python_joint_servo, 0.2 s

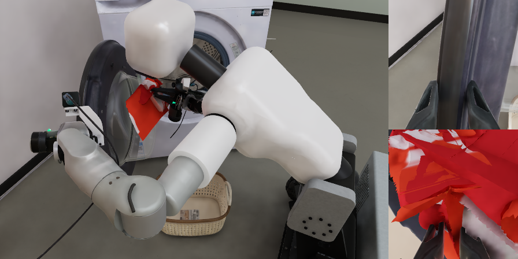R joints -67 -25 47 -39 109 -18 -41, 276 -31 562, 91 34 25, 24 7 -97, 10. L joints 13 95 70 -14 -89 -33 19, 306 226 613, 62 -71 -32, -77 -63 -9, 18. Camera -149 579 1028, 32 -69 -65, -91 -42 0
right.servo_j([-1.170, -0.437, 0.820, -0.683, 1.895, -0.317, -0.714])
right.gripper.move(0.010)
left.servo_j([0.224, 1.650, 1.215, -0.248, -1.551, -0.570, 0.328])
left.gripper.move(0.018)

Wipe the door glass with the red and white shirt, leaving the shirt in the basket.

right.servo_j([-1.201, -0.335, 0.896, -0.626, 1.846, -0.358, -0.743])
right.gripper.move(0.000)
left.gripper.move(0.013)
